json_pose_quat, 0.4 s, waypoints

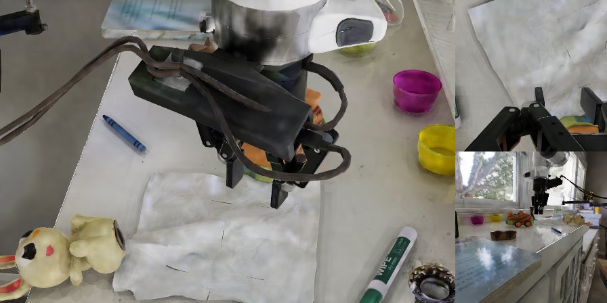R 476 -131 59, 1 8 -100, -70 72 5, 46. Camera 333 -595 487, 19 76 -62, 97 -24 0
{"arm": {"position": [0.476, -0.131, 0.059], "rotation": [0.019, -0.375, 0.926, 0.034], "gripper": 0.046}}

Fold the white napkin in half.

{"arm": {"position": [0.508, -0.157, 0.048], "rotation": [0.003, -0.489, 0.872, 0.012]}}
